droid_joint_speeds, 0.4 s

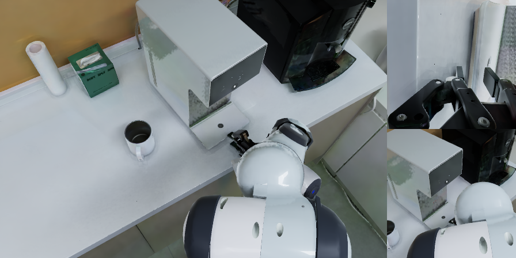R joints -21 27 -21 -129 116 130 -59, 527 -323 25, 83 10 -55, 55 6 83, 29. Camera 155 26 1019, 41 -23 -88, -48 -88 0

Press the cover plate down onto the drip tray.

[-0.02, -0.04, -0.03, -0.05, -0.06, -0.03, -0.02, 0.65]
